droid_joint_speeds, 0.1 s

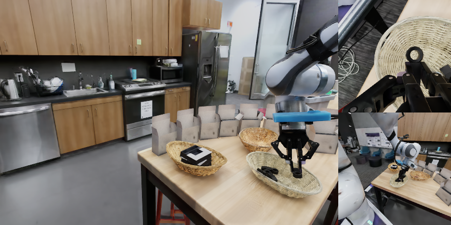R joints -17 -7 -1 -140 5 108 33, 331 -86 74, -41 22 -89, 76 62 -20, 18. Camera 77 516 423, 84 -45 -31, -47 -88 1

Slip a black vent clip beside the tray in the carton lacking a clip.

[0.02, -0.11, 0.01, 0.09, -0.02, 0.30, -0.02, 1.00]
